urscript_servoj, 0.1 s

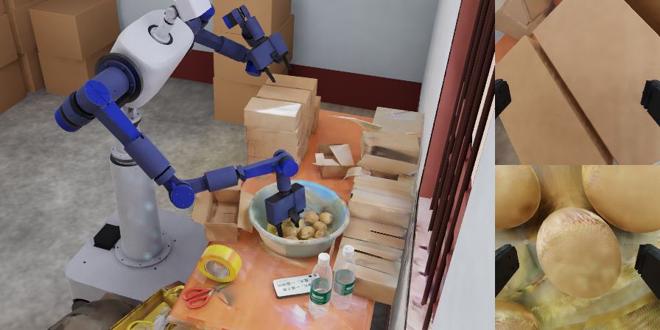R joints -14 90 48 -63 19 91 66, 563 -132 39, 15 -6 -99, -50 -87 -3, 71. L joints 6 53 -56 -143 -50 125 -29, 353 422 352, 54 1 -84, -50 -80 -33, 82. Camera 923 -1533 1293, -28 78 -56, 94 34 0
servoj([-0.2450, 1.5770, 0.8446, -1.0979, 0.3237, 1.5915, 1.1585]) # right
rq_move(33) # right
servoj([0.1084, 0.9298, -0.9725, -2.5042, -0.8777, 2.1856, -0.4996]) # left
rq_move(1) # left

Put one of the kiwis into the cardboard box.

servoj([-0.2506, 1.5773, 0.8448, -1.0891, 0.3216, 1.5763, 1.1564]) # right
rq_move(36) # right
